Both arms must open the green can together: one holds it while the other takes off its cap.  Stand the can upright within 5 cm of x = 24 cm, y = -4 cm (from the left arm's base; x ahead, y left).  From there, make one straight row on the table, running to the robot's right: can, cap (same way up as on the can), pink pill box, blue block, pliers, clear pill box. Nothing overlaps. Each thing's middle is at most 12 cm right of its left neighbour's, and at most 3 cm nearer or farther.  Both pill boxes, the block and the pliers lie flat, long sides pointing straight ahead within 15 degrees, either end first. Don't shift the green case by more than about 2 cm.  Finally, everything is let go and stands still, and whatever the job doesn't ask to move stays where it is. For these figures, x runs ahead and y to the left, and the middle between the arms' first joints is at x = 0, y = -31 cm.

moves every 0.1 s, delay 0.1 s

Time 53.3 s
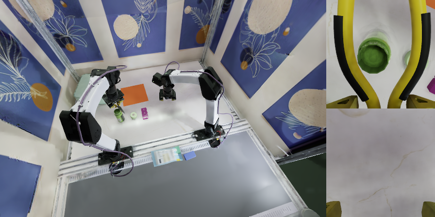C555 R510688397504599515600496501059 L432658366490599514574498567035

R531487522507502504500 L523502524503503503490
R537489524507503503500 L529503526503504503490
R531488522507503503500 L523504521502503503490
R530488522507502504500 L522505520503502503490
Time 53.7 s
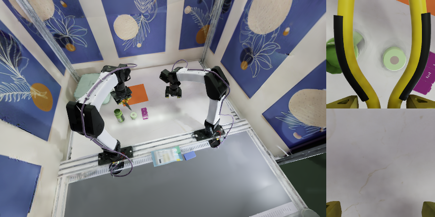C555 R521687403505598517600496495059 L442659373491598515579498561035

R532489522507502504500 L525504521503503503490
R537489524507503503500 L530505523503504503490
R530489520507502503500 L525505519502503502490
R529489519507501503505 L524507517502503502490
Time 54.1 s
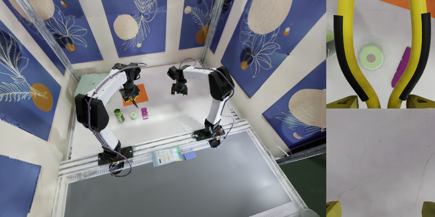C555 R532687409506598519599496489059 L453661378491598516583498556035

R532490520508501503505 L526507517503503502490
R538489523508503503500 L533508518503505502490
R530489520508502503500 L528507515502504502490
R529489520508501502500 L527508515502504502490
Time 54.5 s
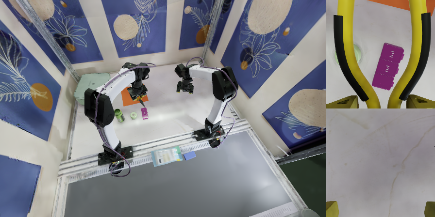C555 R543687414507598520599496483063 L464663382493598517586498551035

R531490521508501502500 L529509515503504502490
R538490523508502502500 L533511515502505502490
R531490520508502502500 L528510511502504502490
R529489520508501502500 L528512511502504502490
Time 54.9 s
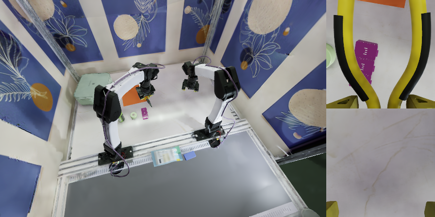C555 R553687420509597522597496478063 L475666386494598517590497544035

R529490520508501502500 L529513510502504502490
R536490524509502502500 L534515511502505502490
R529490520508501502500 L528514508502504502490
R528491521508501502500 L527516507502504502490
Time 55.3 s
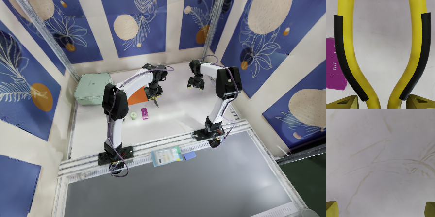C555 R564686425511596524596496472063 L487670388496598518592497538035

R528492523508501502500 L527518506502504502490
R534493527508502502500 L532521507503505502490
R527493525508501502500 L526519506502504502490
R526493528508501502500 L524524505503503502490
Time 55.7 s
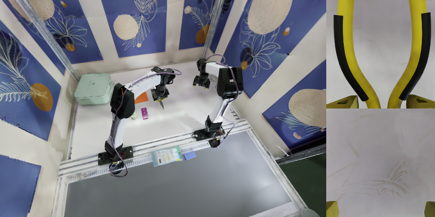C555 R575686429513596525594496467063 L497675388497598518595498532035

R528492531509501502500 L522527506503503502490
R535492535509502502500 L525532506503503501490
R528492530509501502500 L519528506503503502490
R527492530509500502500 L515529506503502501490
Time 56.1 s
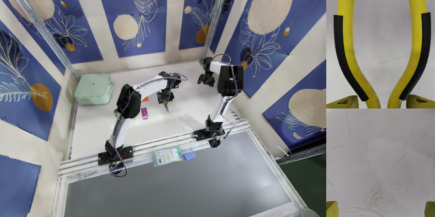C555 R585687434515595526592496462063 L505683387497598517596498527035

R529492531509501501500 L510529507504501501490
R536492535509502501500 L508535507503500501490
R530492530509501501500 L503535503502500503490
R526494527509500501500 L499533502501500503490
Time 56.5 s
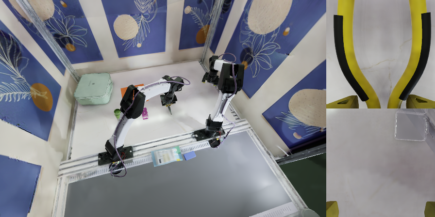C555 R595688440517595527590496457063 L510689388500598520597496525035

R522496524509500501500 L496527501501499503490
R522496526509500501500 L495522503502499503490
R521496525509500501500 L494521503501499503490
R518494524509500500500 L493521502501499504490
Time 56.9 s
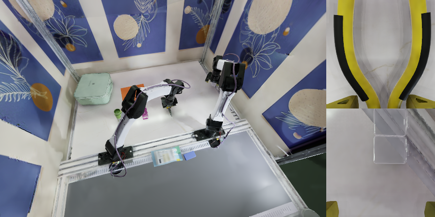C555 R602690443518594528589496454063 L511695388500598520597496524035

R513492522508499500500 L492520501500499504490
R511493520508499500500 L492519500500499504490
R510495518508499501500 L491518500500499504490
R510497516508499501500 L491518499500499504490
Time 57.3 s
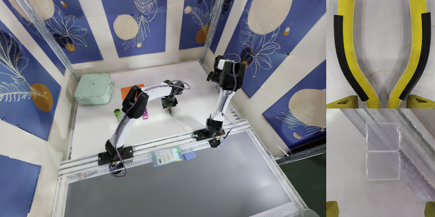C555 R605691446519594529588496453063 L512696388500598520597495524035

R509498516507499501500 L491519499500499504490
R509500515507499501500 L491519500500499504490
R507499514507498501500 L491517500500499504490
R506496514507498501500 L491516500500499504490
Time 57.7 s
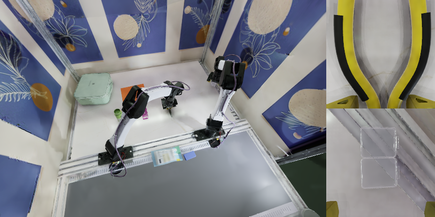C555 R607693447520594529588496452063 L512698388500598520597495524035

R505494513507498501500 L491515499500499504490
R504494511506498501500 L491514499500499504490
R504494511506498501500 L490514499500499505490
R504494511506498501500 L491513499500499505490
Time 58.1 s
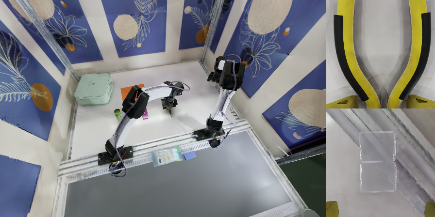C555 R608693447520593530588497452063 L512699388500598520597495524035

R504494511506498501500 L491513499500499504490
R504495511506498501500 L491513499500499504490
R504495511506498501500 L491513499500499504490
R503495509505499501500 L490513499500499505490
R502496508505499501500 L490513499500499505490
R502496507504499501500 L492510500500499504490
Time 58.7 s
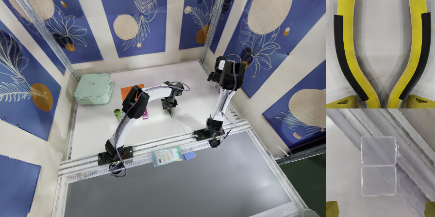C555 R608693448519593531588497453063 L512699389500598520597495524035

R502496507504499501500 L493508500500499503490
R502496506504499501500 L493508500500499503490
R502496506504499501500 L493508500500499503490
R502496506504499501500 L493508500500499503490
R503496506504499500500 L493508500500499503490
R503496506504499500500 L494507500
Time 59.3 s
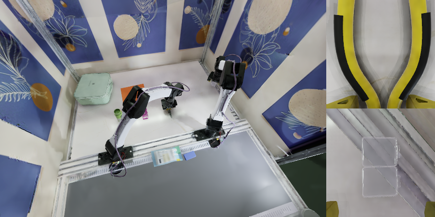C555 R608693448519593532588498453063 L511700388499598520597496524035

R502497505503499500500 L495505500
R501497504 L497504500
R501497503 L498503499
R501497503 L498503498
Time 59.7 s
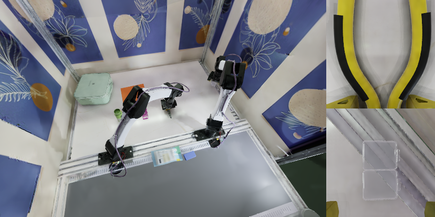C555 R608693449519592533588498453063 L510701389498598521597497525035

R501498503 L498503498
R501498503 L498503498
R501497503 L498503497
R501497503 L499503497
R501497503 L499501497
R501497503 L498499498
R501498503 L498499498499500501522
R501498503 L498500498499500501522
R501498502 L498500498499500501519
R501498502 L498500498
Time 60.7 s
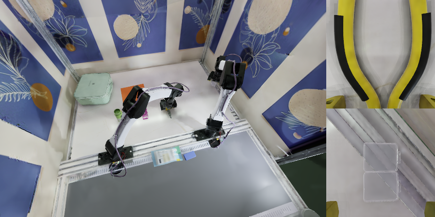C555 R608692450519592534589499454063 L510701389497598522597497525055

R501498501 L498500498
R501498501 L498500498
R501498501 L498500498
R500498501 L499488497
R500498501 L499475497
R501498501 L503464489498505500500
R500498501 L508455483499509499500
